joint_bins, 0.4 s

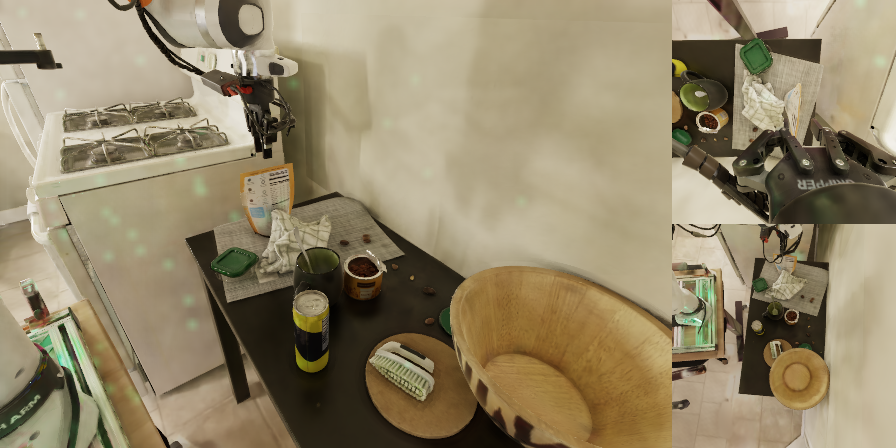R joints 20 10 4 -113 -1 123 35, 541 238 240, -1 0 -100, 18 98 0, 44. Camera 131 -425 522, 60 60 -54, 72 -70 2

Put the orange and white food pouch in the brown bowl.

127 128 129 128 128 128 128 128
